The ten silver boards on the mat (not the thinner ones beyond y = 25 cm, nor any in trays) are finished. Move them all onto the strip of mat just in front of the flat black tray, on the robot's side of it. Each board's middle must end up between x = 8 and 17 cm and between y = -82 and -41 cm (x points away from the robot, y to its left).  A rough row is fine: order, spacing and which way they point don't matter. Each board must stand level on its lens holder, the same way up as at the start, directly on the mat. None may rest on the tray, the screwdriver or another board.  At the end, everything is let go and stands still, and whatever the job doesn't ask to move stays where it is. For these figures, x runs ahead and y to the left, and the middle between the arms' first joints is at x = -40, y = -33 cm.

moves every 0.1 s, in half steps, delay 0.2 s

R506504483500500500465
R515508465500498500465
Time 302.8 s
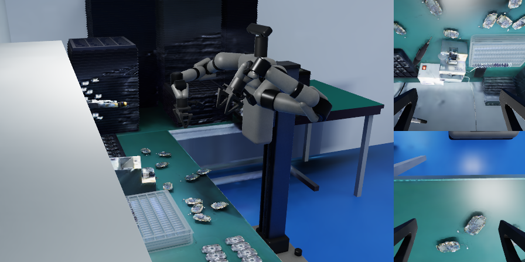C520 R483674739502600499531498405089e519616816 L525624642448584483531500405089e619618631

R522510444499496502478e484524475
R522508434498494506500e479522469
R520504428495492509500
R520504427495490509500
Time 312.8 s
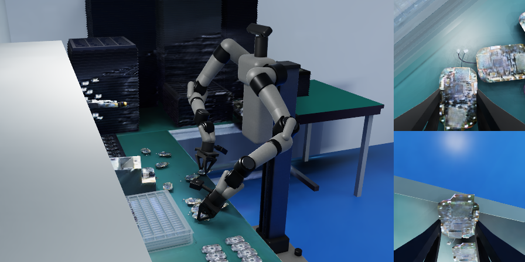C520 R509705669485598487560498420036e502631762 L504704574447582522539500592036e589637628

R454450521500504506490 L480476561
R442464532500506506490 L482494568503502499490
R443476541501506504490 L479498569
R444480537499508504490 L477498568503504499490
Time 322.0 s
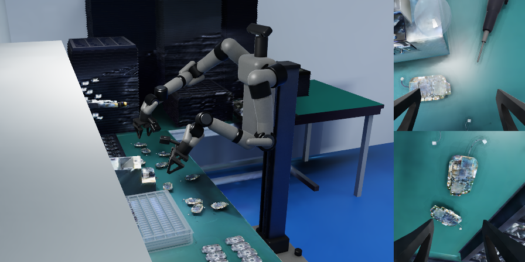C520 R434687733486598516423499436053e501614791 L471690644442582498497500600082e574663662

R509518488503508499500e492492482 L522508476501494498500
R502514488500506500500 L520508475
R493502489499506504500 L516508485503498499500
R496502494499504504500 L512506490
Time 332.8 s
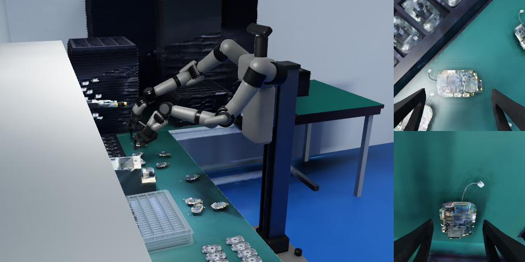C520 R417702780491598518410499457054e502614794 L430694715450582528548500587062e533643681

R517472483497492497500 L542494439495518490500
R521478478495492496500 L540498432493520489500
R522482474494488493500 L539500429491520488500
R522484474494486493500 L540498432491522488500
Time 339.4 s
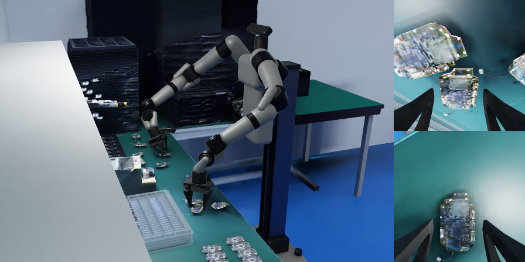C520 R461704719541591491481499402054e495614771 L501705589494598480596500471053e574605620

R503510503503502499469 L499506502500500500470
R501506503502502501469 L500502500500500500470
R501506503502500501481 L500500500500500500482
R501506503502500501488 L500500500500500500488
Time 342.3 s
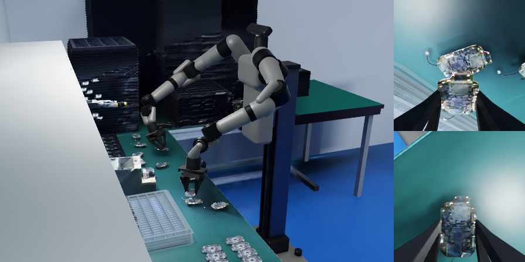C520 R458698722542590488468502405036e495610776 L495695601493598480594500467036e575600620

R467480497496528505490 L470498566500510500490
R467482497497528503490 L468498565498510499490
R467480498497528503490 L467498567498510499490
R463480497497528503490 L466498569498510499490e480526508
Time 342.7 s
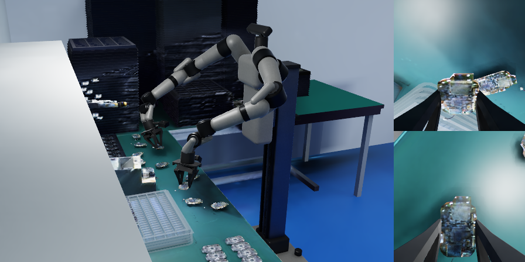C520 R453697724538590480450502414036e496608779 L488695615491598482592501460036e572602621

R462482499496530505490 L466498569500510500490e479528510
R465482498496528505490e505494517 L468502569500510500490
R466484500497528503490 L472502566500510500490
R465484498495530502490 L468500569500510500490
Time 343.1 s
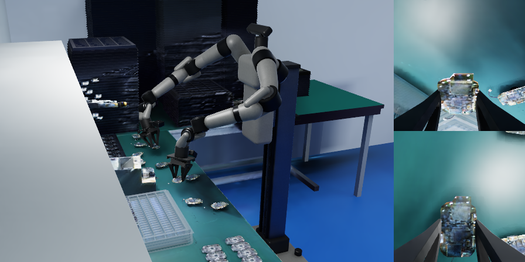C520 R448697726533591474434502425036e496607781 L481695628490598482588501453036e567606622

R468488499497530503490 L468500569501510498490
R468488499497528503490 L468500569499510497490
R467484497497528503490 L467498567498510499490
R467486498497528503490 L470498566498510499490
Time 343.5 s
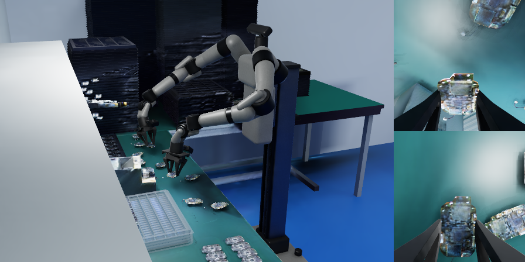C520 R442696728526591468420502440036e497606784 L475695642489598484585501447036e562611625

R467484498496528505490 L468498565500510500490
R465484498496528505490 L467498567500510500490
R467486498497528503490 L470498566498510499490
R467486498497528503490 L469500567498510499490e465526532
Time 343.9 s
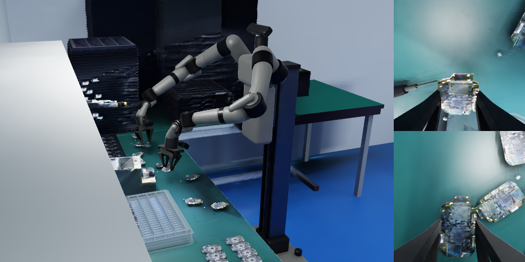C520 R437696729519591463410501457036e497606785 L469695655487598485581501441036e555614630

R466486500497530503490 L468498569498510499490e464526534
R466486500497528503490 L472502571501510498490
R465484498497528503490 L472502571501512498490
R465484498496530505490 L469500567500512500490
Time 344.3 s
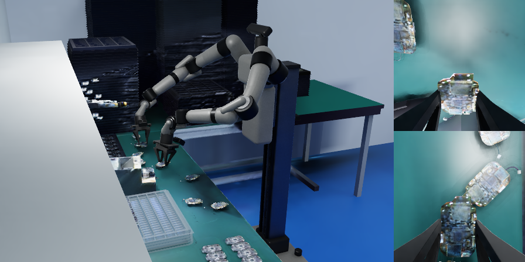C520 R432697731512591460403502475036e497606785 L462695668486598485576501436036e548619636

R467486498499528504490 L471498568498510499490
R467488498499528504490 L470498570498510499490
R462488499497530503490e500510500 L470498572500512500490
R465490496497528503490e498512499 L470498570500512500490
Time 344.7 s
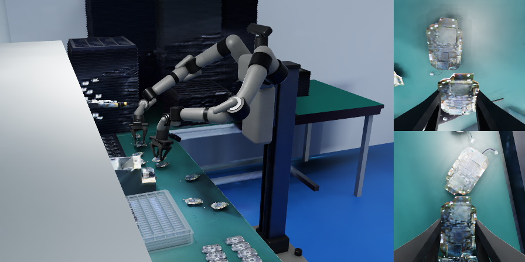C520 R427697733504591460400502494036e497606785 L456695681485598486572501431036e540621644

R468504499497524503490 L470504570499508497490
R467512497497518503490 L471508568498506499490
R467512497497516503490 L473506563
R474504497499512504490 L484504545502504501490
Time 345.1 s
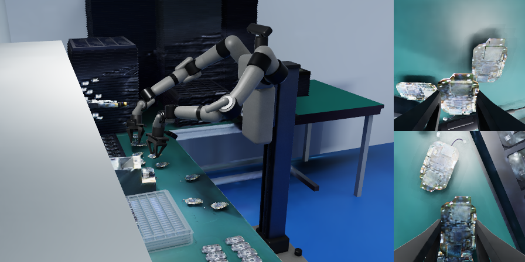C520 R421698735496591459401501512036e497609784 L450696693485598486567500426036e533623654

R483504489499506504490 L490516526
R489504490 L493526514e487498525
R491504490 L497530509e489500524
R489502490 L498522512
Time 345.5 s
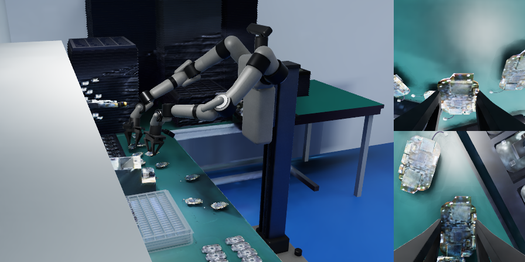C520 R419702736493591460402501519036e496612781 L446698701484598487566501425036e529624661

R487496489 L495510515
R490492486 L498510512
R490492488 L501512503
R489492490 L502512501
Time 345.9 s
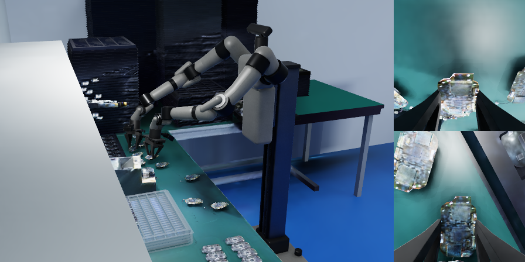C520 R419705736493591460402501519036e496613779 L446702702484598487566500425036e528624664

R491496490 L499510502
R493498491 L499510502
R493500491 L499510502
R495500492 L499508502
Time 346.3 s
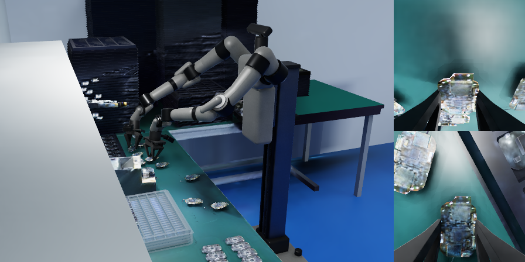C520 R418705736493591460402501519036e496614779 L446705702484598486566500425036e528625665

R498500493
R498498493
R498498493
R498498493
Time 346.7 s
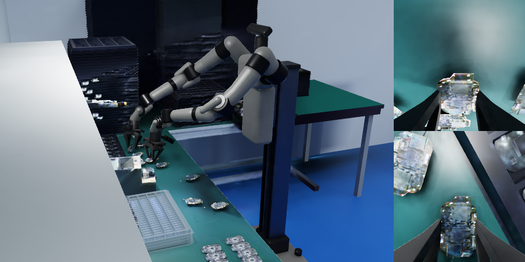C520 R417705736492591459402500519036e496614778 L446706702484598487566500425036e528625666

R499498496497500501519 L502500501500502500519
R499498496498500499519 L502500501500502500519
R499498497500500500515 L500500500500500500515
R495490496
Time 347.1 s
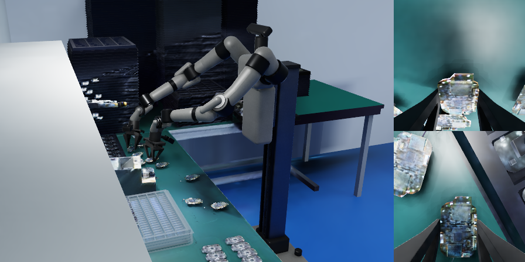C520 R417705736492591459402500520045e496614778 L446706703484598487566500425045e528625666

R494492498
R496494501
R496494501
R496494501
hold
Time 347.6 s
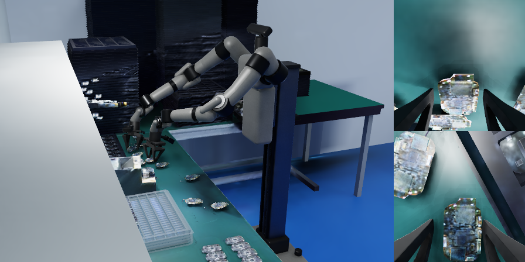C520 R418706735492591459402500519053e496615778 L446706703484598487566500424053e528625666

hold
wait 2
R499492504 L502486501
R499484504 L504474501
R499468508 L509454499
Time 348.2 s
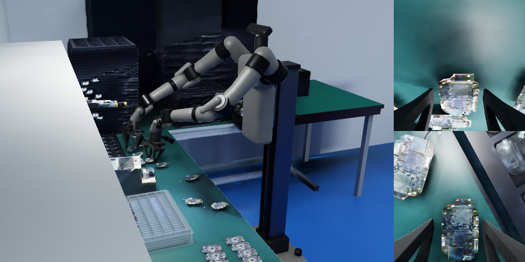C520 R417705735492591459402500519053e496614778 L446706703484598487565501424053e528625666

R502456513 L515444488
R513456500500498500530 L526456463499494496529
R526462486500496500530 L538474442500488494529
R534470476500496500518 L547488430500486494518
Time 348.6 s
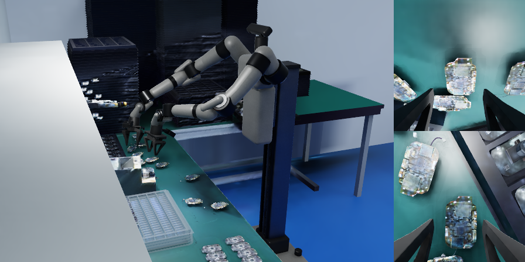C520 R418699735492591458402500519058e496610782 L447696703483598489565502424059e530623660

R536480471500492500500 L550496427503482492500
R536488466501488503500 L549500431505480491500
R536494464501488503500 L546502432506478489500e536480449
R540496459500486500500 L548502432508476490500e537476452
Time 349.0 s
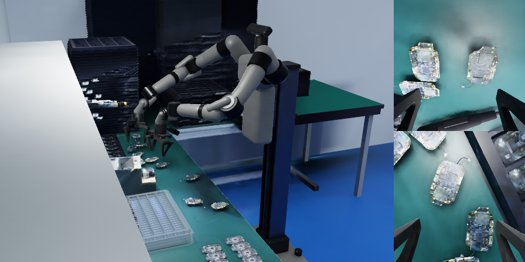C520 R425693729495590458401501513082e497606786 L455693692487599489572502430082e537621648

R540496461500486500500 L544496431507474492500
R537496462500486500500 L543496435509476493500
R538496461500486500500 L545500435509476493500
R538496459501484503500 L544500433509474493500
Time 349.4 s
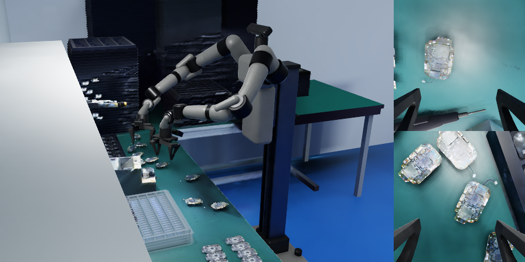C520 R433693721499590457400501503082e498605787 L464693679495600493582500443082e544618639

R541496458501484503500e502506501 L545500435511474493500
R539496457499484502500e501510498 L546500438510474495500
R542498456498484499500 L547500436510474495500
R545504459501484498500 L546502438511476493500
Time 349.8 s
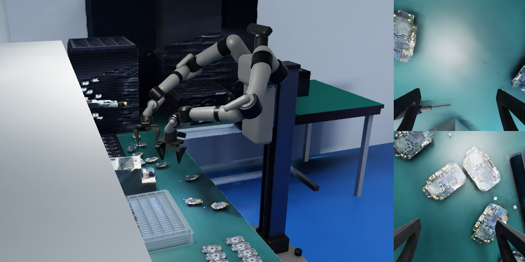C520 R441691713502591458400499493082e498604787 L472692667499600499590500457082e553615631

R551504455501482498500 L545500435510474495500
R549500452501482498500 L547498436512474496500
R542494454501482498500 L546500438512476496500
R542494454500482500500 L545500435510476497500
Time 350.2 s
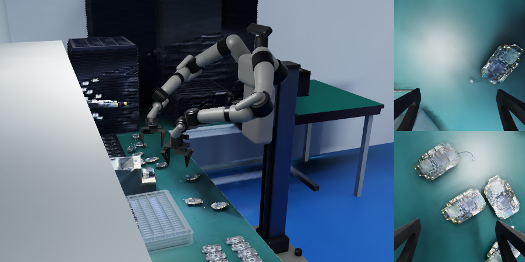C520 R449692705507591458402499482082e498605785 L481691655502600507596500472082e563612625

R544496454500482500500 L545500440511476498500
R546498455501482498500 L547498442511476498500
R544496456501482498500 L547498436511474498500
R546496455500482500500 L545498440513476498500
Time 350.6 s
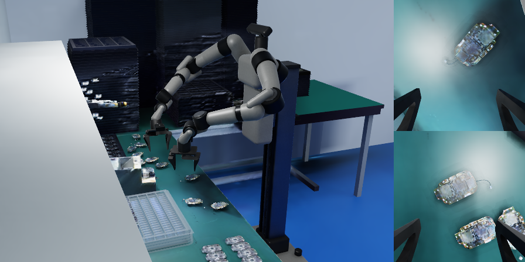C520 R457691697512591459404499471082e497605782 L489691643501599514599500489082e572607621

R546496455500484500500 L545498440511476498500
R547498453501484498500 L546498438511476500500
R544496454500482500500e497516478 L546498438513476500500
R546496455500482500500e497516478 L545500435511476500500
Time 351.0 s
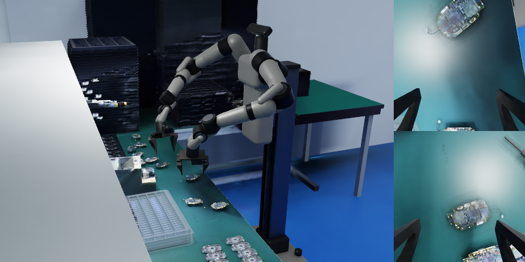C520 R465690688516591461408500461082e496606778 L497690632498597522600500506082e580601619

R550500456499482497500 L545500435511476500500
R548500456501482498500 L543498439512476502500
R550500456501482498500 L544496437512474502500
R549500454501482498500 L544496437510474502500
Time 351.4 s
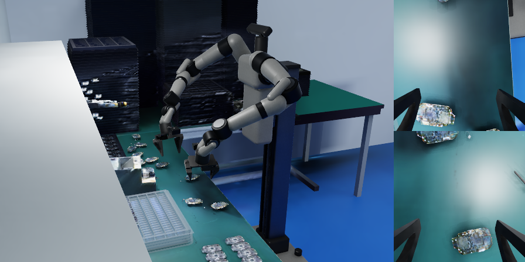C520 R473689679520591463413499451082e495608773 L505690619494595529598500522082e586596618

R544498456501484498500 L543498439509476503500
R543498458501484498500 L541496440511478504500
R543500458500488500500 L543498439509480503500
R541502458500490500500 L542498439506484502500
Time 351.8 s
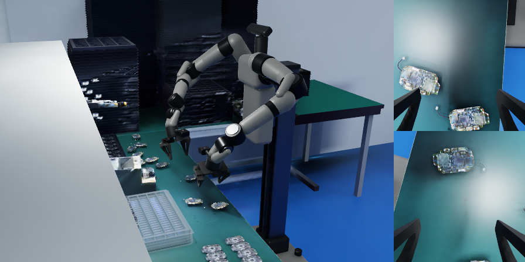C520 R482689671525590465419500441082e494610767 L514689607486593534593500538082e590593618

R538502461500492500500 L538498448506486502500
R527504474 L526498465506490502500
R521510484 L520502473504496501500
R515516488 L516506478
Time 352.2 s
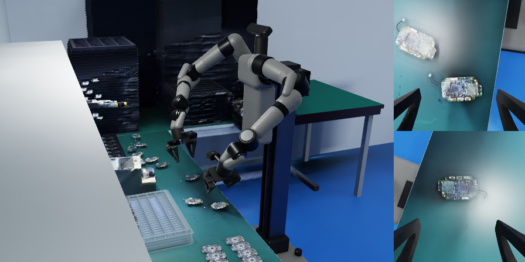C520 R489688663527590466423499436082e494611760 L521689596481591536588500547082e592592618

R515518488502498501500 L516508478502498501500
R515514488 L513508488
R512510491e505518493 L508506495
R508512495e505518498 L502506501
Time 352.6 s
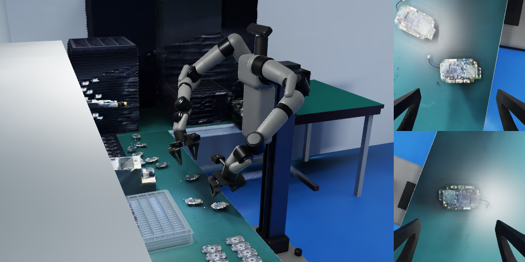C520 R492690660527591468424499435082e495612758 L525690590479591535587501549082e592593618

R510514497 L498508506
R506508496 L495510509
R504508495 L495510507
R503510497 L496510505
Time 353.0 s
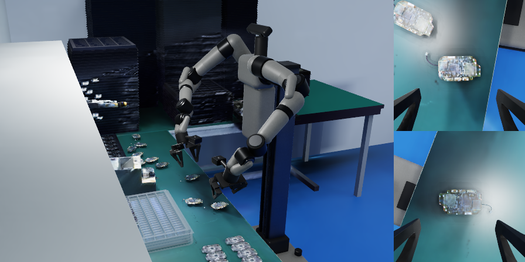C520 R493692659527591468424499435082e495615757 L526691590479591536587500549082e592594618

R505510498 L499512504
R505506498 L499510502
R505506498 L497504501
R505504498 L498502499
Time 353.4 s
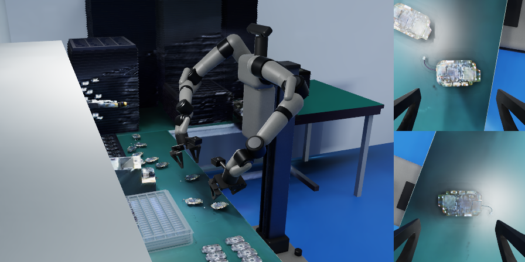C520 R493693659527591468424499435082e496615756 L525693591480591537587500549082e591595618

R504504499
R503504499
hold
hold
hold
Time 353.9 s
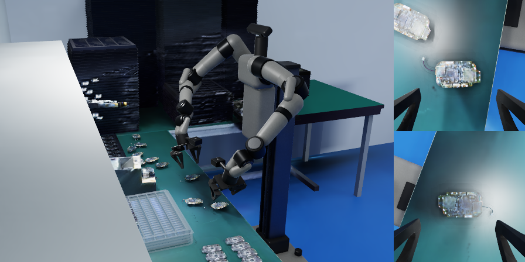C520 R494693659527591468424500435082e496616756 L525693591479591537587500549082e591596618

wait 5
R504516495 L499516504
R507530488 L495532507500498500500
R510536484 L495540515
R512532485 L494536517
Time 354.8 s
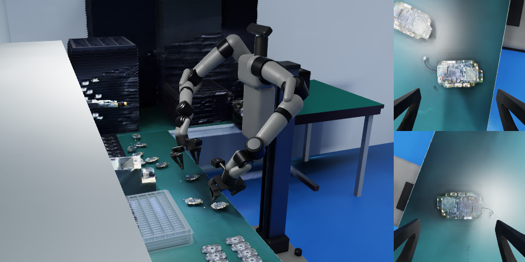C520 R494695658527591468424500435082e496617755 L525695591479591536587501549082e591597618

R510528489 L494526511
R509524493 L495522507
R505516493 L498516506
R504512495 L498512506
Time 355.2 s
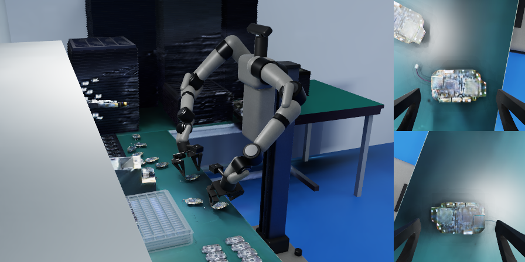C520 R495701656527591468424500435082e498621752 L523701594479591537587500549082e590601618

R504510495 L499510504
R505512498 L499510504
R506512496 L499510504
R506510496 L499510504
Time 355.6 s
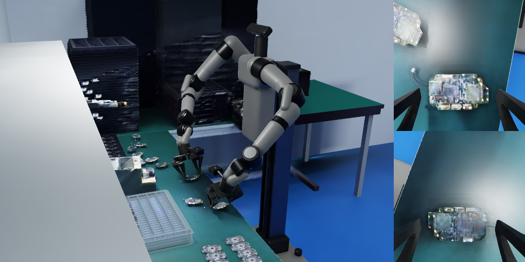C520 R496703655527591468424500435082e498622750 L523704595479591537587500549082e589603618

R503510497 L499510504
R503508497 L499508502
R503506499500500500470 L500504500501498498469
R503502499500500500470 L500500500501498498469
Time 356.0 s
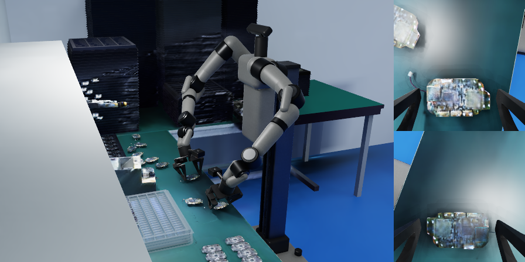C520 R497705654527591468424500435082e499623750 L523706595479591537587500549082e589604618

R500502500500500500482 L499498502502500501482
R500500500500500500487 L499500502502500501487
R499500502500500500487 L499498502500500500487
R499502502500500500487 L499500504500500500487
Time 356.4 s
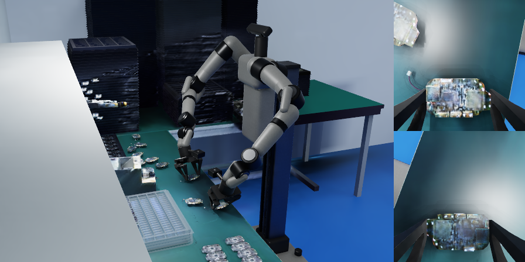C520 R497706654528591468424500435065e499624749 L523706595479591536587500550065e588604618

L499498502
hold
hold
hold
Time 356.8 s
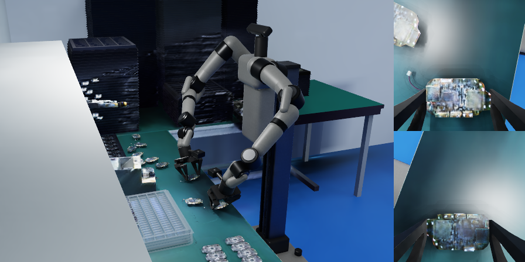C520 R497706654528591468424500435065e499623749 L522706595479591536587500550065e589604618

R500482500 L500480500
R500466500 L500460500
R491450512 L490446511
R479444522 L480442520
R465462545502506501490 L467460543
R456478556502508501490 L458478551
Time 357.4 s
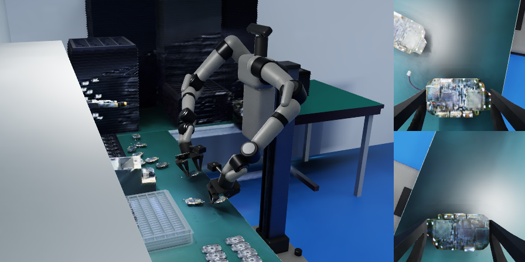C520 R498699654528590467425499434065e498621752 L521699597479591537587500550065e590599618

R450486561504508501490 L459490555500498500490
R452488557502510501490 L457494559502496501490
R456486552500510500490 L453494564
R459490555500510500490 L453496564501496503490
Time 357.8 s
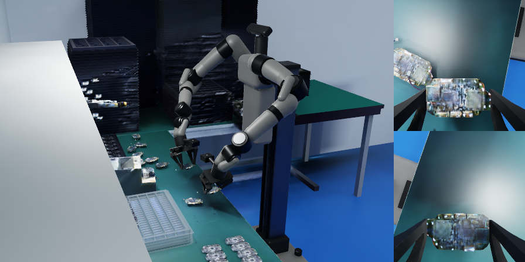C520 R491697665527591467422500438065e496616761 L515695607480591536586499551065e590595618

R456492556499512502490e502494552 L454498562
R453490553497512501490e505494551 L454498562
R457494553499512502490 L454498562499498502490
R462500558500512500490 L453498564499496502490
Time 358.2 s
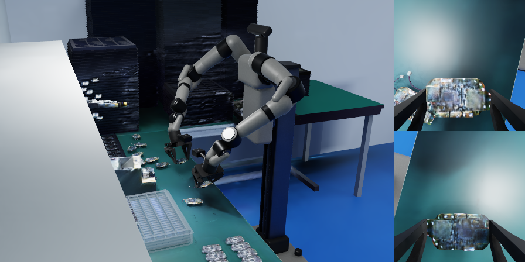C520 R483695676524591465418500443065e496614770 L506695619478591536585499553065e588596618

R461496554498512499490 L453496564e483530500
R457494553500512500490 L455496565501498503490e482534502
R459496555500512500490 L458500563500498500490
R462494552497512501490 L460504562
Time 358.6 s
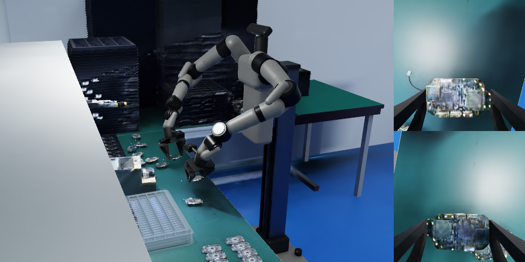C520 R475695687521591464414500450065e497612779 L498694632477591536584500555065e584601618

R459494553499512502490 L455500565499498502490
R460496556500512500490 L451496563
R459494553498512499490 L454498562499498502490
R459496555500512500490 L456498563
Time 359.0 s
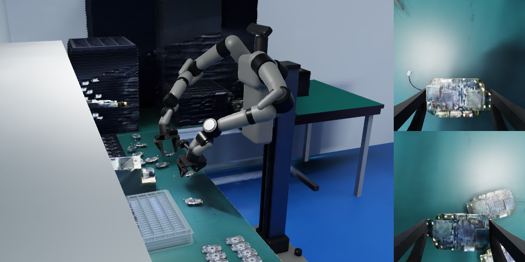C520 R468695698518591462410500456065e499609785 L490695643477591535582499557065e579607620

R457498559500512500490e512500532 L453496564499498502490
R460496558500512500490e512500530 L451498563
R465500560501510498490 L454498562499498502490
R467500556501510498490 L455498560499496502490
